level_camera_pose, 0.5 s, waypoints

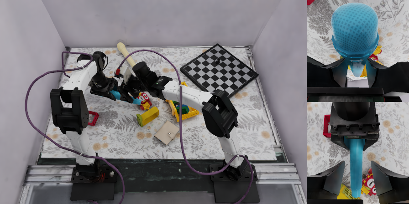R -147 801 513, -82 51 25, 29 1 96, 61. L -200 842 524, 9 100 2, 29 -4 96, 39. Camera 950, -1 87 50, 100 1 0
R463700378418551525529501596061 L450711381509600502529496596039

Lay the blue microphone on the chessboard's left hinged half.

R464712378419553526529499596062 L450711381509600502529496596000
